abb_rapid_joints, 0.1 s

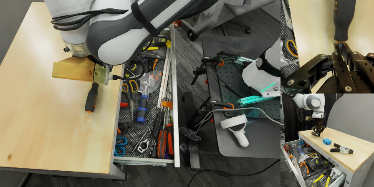R joints 19 28 -8 -99 5 129 99, 655 137 29, 1 0 -100, 100 -1 1, 8. Camera 483 448 559, 3 -45 -89, -100 -8 1
MoveAbsJ [18.6,28.0,-7.9,-99.5,4.9,129.0,99.3], vmax, fine, tool0;
g_MoveTo 8.4;

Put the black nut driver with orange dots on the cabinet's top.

MoveAbsJ [17.9,28.7,-7.8,-98.1,5.3,127.5,98.0], vmax, fine, tool0;
g_MoveTo 0.0;
